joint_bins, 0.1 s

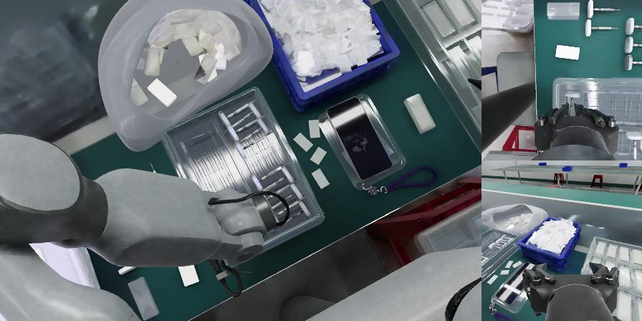R joints 83 -73 -86 115 5 -29 -79, 300 -449 216, 75 34 -57, 41 -91 0, 89. L joints 136 80 -61 -122 83 -32 16, 242 69 75, 0 -1 -100, 100 0 0, 14. Camera 170 102 1144, 18 -9 -98, -46 -89 0

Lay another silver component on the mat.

128 128 128 128 128 128 128 255 128 130 129 129 135 128 122 41
